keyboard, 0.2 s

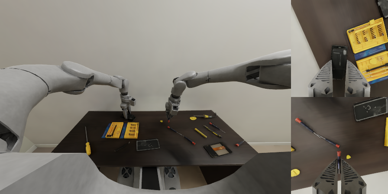R 203 517 525, -2 99 15, -99 -4 17, 9. L -175 559 599, 0 100 0, -34 0 -94, 57. Base. Camera 592, 0 50 86, 100 0 0

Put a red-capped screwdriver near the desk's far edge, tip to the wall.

R> a48 w25 q3 j1 x6 L> a5 f6 s2 z13
